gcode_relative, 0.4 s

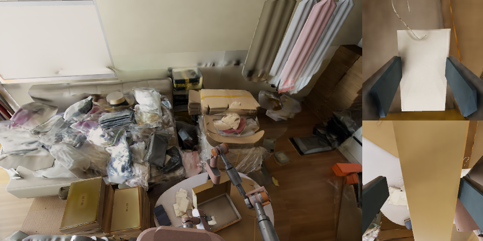R 502 -179 274, -18 -6 -98, -91 -36 19, 71. L 305 -179 98, 22 -56 -80, -93 -37 0, 44. Camera -60 5 1428, 70 4 -71, 7 -100 1

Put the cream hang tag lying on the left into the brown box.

T1 G91 G1 X0.0 Y0.0 Z0.0 A0.0 B0.0 C0.0 S71.7
T2 G91 G1 X-0.1 Y-6.9 Z-32.6 A0.2 B0.0 C-0.1 S36.7
